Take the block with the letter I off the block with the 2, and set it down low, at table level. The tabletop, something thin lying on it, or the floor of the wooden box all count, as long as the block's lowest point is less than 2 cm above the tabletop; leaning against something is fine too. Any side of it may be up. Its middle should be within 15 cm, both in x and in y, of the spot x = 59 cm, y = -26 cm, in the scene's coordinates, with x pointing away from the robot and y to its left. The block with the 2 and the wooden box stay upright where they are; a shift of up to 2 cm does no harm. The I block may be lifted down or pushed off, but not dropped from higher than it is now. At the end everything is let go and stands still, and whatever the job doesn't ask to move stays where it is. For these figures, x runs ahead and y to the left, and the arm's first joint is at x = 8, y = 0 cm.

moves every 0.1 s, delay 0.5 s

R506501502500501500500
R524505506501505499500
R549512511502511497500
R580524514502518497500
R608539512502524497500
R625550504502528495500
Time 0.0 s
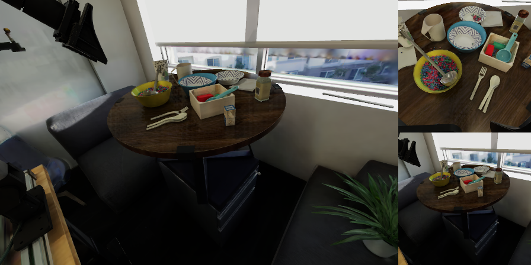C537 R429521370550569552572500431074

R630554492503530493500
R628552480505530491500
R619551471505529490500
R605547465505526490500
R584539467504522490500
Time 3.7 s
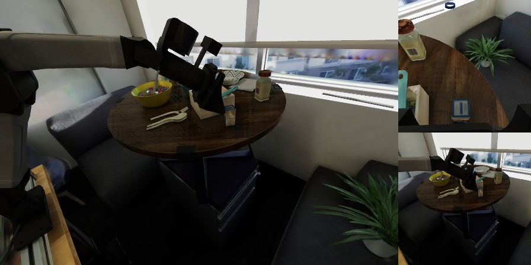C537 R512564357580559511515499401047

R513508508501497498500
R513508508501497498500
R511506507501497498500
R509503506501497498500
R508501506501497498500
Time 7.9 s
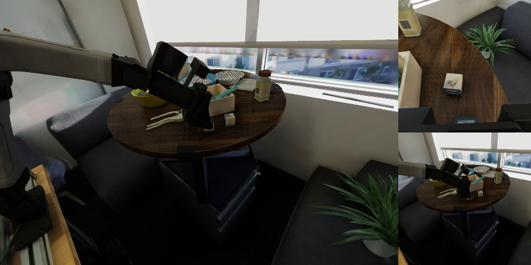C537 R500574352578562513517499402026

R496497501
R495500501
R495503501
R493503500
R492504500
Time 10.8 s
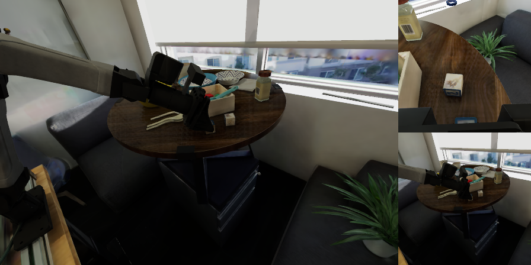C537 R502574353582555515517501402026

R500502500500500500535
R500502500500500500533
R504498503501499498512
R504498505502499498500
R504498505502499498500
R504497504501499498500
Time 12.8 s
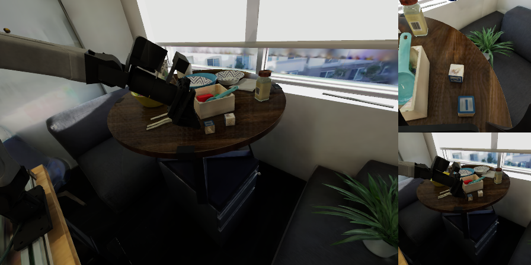C537 R490561351581556515518500402060

R498487497501501497500
R498487497501501497500
R500487498501501497500
R500491498
R501497499
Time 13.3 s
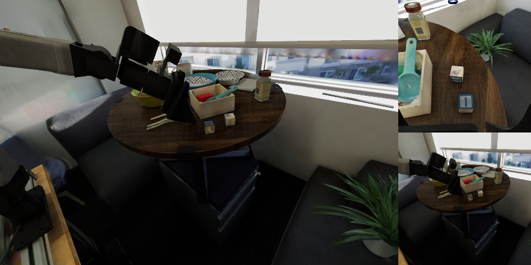C537 R488562351580558515518500402060

hold
R501502499
R501502500
hold
hold
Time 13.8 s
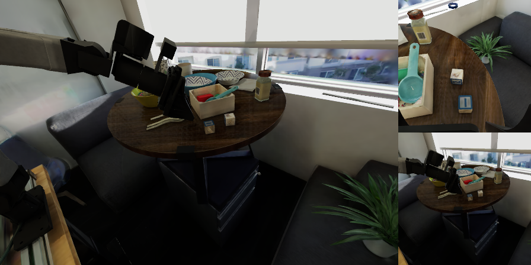C537 R488558350582556515518501402060

hold
hold
hold
hold
hold
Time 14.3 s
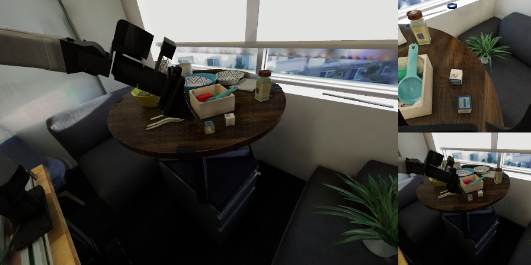C537 R488558350582556514517500401060

hold
hold
hold
hold
hold
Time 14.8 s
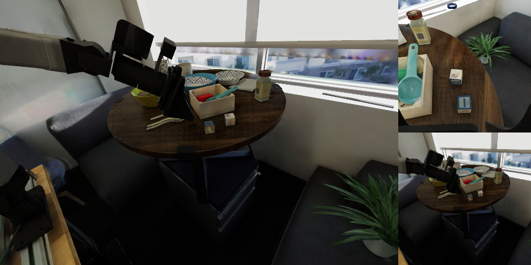C537 R488558350582556514517500401060

hold
hold
hold
hold
hold
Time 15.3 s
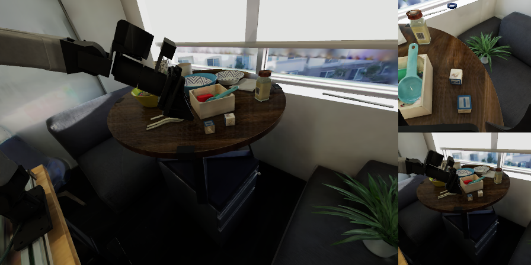C537 R488558350582556514517500401060

done
